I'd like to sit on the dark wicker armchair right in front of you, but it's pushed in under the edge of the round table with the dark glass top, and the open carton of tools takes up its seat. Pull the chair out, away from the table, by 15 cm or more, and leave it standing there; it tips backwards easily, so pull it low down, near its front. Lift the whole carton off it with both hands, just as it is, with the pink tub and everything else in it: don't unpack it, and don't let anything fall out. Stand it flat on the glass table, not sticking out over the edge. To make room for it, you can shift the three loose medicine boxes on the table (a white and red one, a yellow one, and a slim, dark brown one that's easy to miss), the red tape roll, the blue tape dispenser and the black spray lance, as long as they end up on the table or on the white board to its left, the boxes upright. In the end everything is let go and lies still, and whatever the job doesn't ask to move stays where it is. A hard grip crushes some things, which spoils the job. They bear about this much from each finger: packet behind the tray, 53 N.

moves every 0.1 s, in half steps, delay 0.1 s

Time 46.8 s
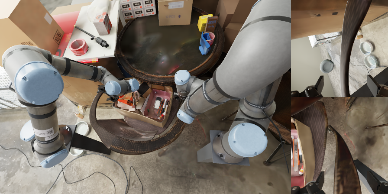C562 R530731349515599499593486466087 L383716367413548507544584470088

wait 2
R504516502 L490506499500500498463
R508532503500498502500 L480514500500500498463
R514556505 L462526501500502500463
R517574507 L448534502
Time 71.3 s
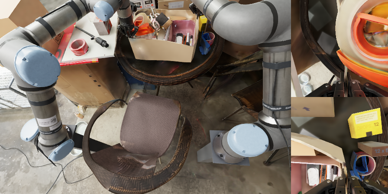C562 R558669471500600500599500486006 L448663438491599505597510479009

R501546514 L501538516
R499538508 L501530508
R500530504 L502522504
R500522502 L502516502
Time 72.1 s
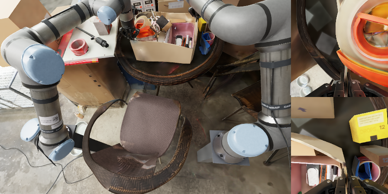C562 R558676474500600500599500486006 L448669440491599505597510479009

hold
hold
hold
R500500500500500500525 L500500502500500500523
R500500500500500500525 L500500502500500500523
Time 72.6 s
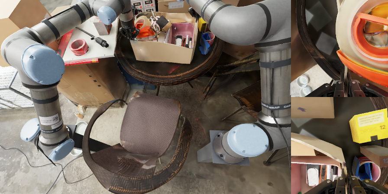C562 R558676474500600500599500486006 L448669440491599505597510479008

R500500500500500500525 L500500502500500500523
R500500500500500500525 L500500502500500500523
R500500498500500500518 L500502500500500500514
hold
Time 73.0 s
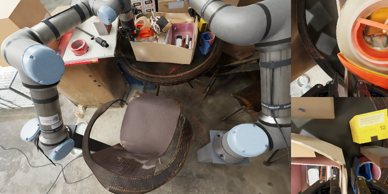C562 R558676474500600500599500486029 L448669441491599505597510479031

hold
hold
hold
hold
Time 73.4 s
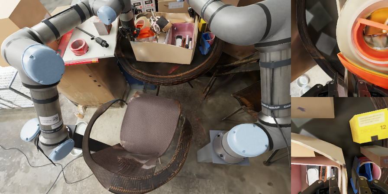C562 R558677474500600500599500486031 L448669441491599505597510479032

hold
R500496500
hold
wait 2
R500486500 L500484498
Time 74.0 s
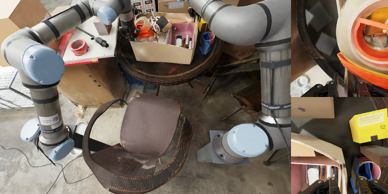C562 R558676474500600500599500486031 L448669441491599505597510479032

R500472500 L502470496
R500450500 L504448496
R500434502 L506430497
R500424500 L508416495
R500418498 L509410491
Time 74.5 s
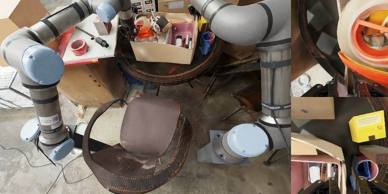C562 R558671474500600500599500486031 L448665440491599505597510479032

R499410490 L505402486
R497402484 L502396480
R498394474 L498388474
R497390468 L493382467
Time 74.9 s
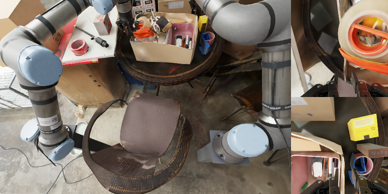C562 R558661473500600500599500486031 L449655439491599505597510479032

R497400468 L493392467
R497412470 L493404469
R496438478 L496430478
R497460486 L497452486
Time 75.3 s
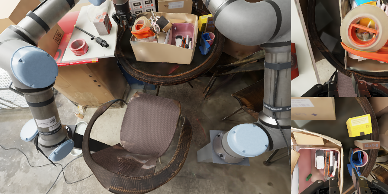C562 R557649469500600500599500486031 L448643436491599505597510479032

R499478492 L499470492
R498490496 L500482496
R498494498 L500486496
L502490498
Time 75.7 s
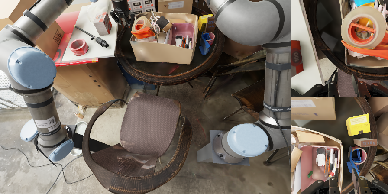C562 R557645468500600500599500486031 L447639434491599505597510479032

L502494498
hold
hold
hold
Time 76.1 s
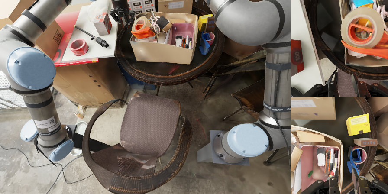C562 R557645468500600500599500486031 L447638434491599505597510479032

hold
hold
hold
hold
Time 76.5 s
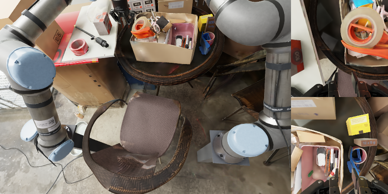C562 R557645468500600500599500486031 L448638434491599505597510479032

hold
hold
hold
hold
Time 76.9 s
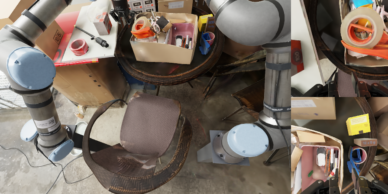C562 R557645468500600500599500486031 L448638434491599506597510479032

hold
hold
hold
hold
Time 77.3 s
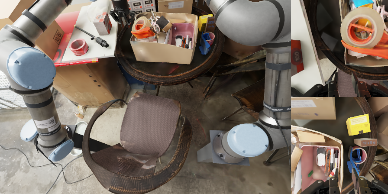C562 R557645468500600500599500486031 L448638434491599505597510479032

done
